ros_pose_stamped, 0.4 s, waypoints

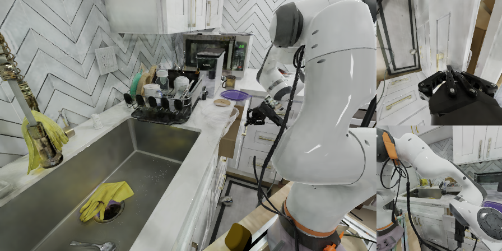R 491 -369 -93, 47 32 -82, 67 47 57, 3. Camera -62 405 425, 72 -48 -51, -55 -83 0
pose: {position: {x: 0.4909, y: -0.3694, z: -0.0932}, orientation: {x: 0.442, y: 0.846, z: 0.262, w: 0.143}}
gripper: {position: 0.0027}

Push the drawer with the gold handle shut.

pose: {position: {x: 0.5541, y: -0.3241, z: -0.0992}, orientation: {x: 0.420, y: 0.815, z: 0.355, w: 0.181}}
gripper: {position: 0.0176}
